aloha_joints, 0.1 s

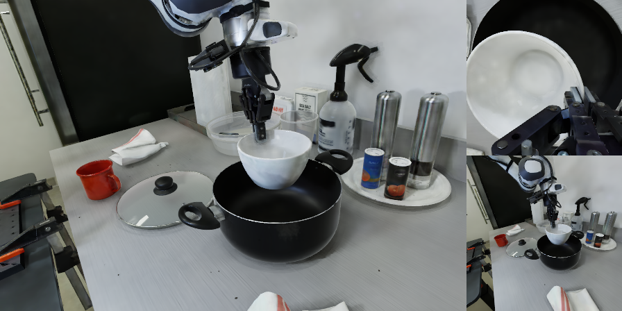R joints -3 32 -22 -103 -3 134 -2, 592 -285 183, -8 -19 -98, 30 93 -20, 6. Camera 257 -673 390, 51 74 -43, 79 -60 -10
[-0.055, 0.557, -0.377, -1.798, -0.045, 2.336, -0.035, 0.07]

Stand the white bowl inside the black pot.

[-0.070, 0.641, -0.361, -1.808, -0.027, 2.443, -0.028, 0.00]
